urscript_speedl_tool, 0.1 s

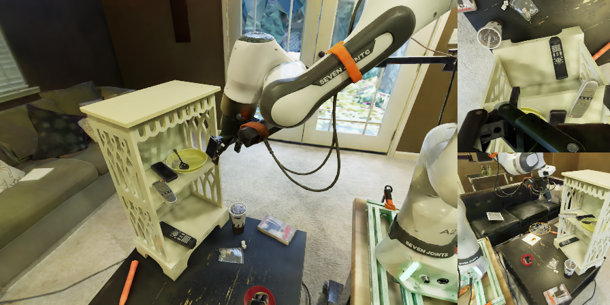R -24 360 571, -22 95 22, -72 0 -70, 85. Camera 968, -2 52 86, 100 4 0

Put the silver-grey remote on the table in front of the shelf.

speedl(in_tool([-0.008, 0.061, 0.053, -0.02, -0.07, 0.05]), a=5)
rq_move(0)
